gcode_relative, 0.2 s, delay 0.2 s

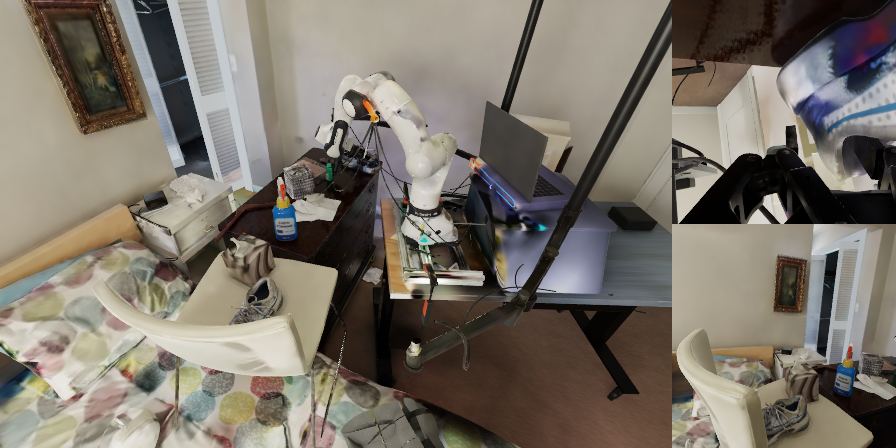R 179 -566 76, -80 -20 -57, 12 -98 17, 43. Camera 285 1052 902, 4 -79 -62, -100 -5 0

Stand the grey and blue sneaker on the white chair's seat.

G91 G1 X-0.4 Y-0.4 Z0.5 A0.0 B0.0 C0.2 S0.7
